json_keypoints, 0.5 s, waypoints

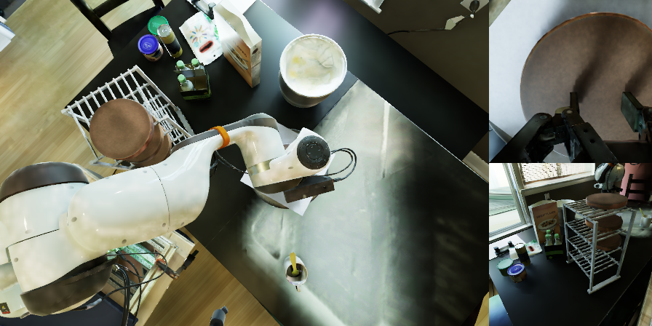R 557 -433 167, 0 0 -100, -76 65 0, 48. Camera 430 -375 968, 7 9 -99, 54 -84 -4
{"arm": {"points": [556.2, -432.5, 286.7, 582.6, -454.9, 166.8, 530.7, -410.4, 166.6]}}

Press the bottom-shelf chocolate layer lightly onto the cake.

{"arm": {"points": [556.2, -430.0, 289.7, 581.8, -452.1, 169.5, 529.6, -407.2, 169.8]}}
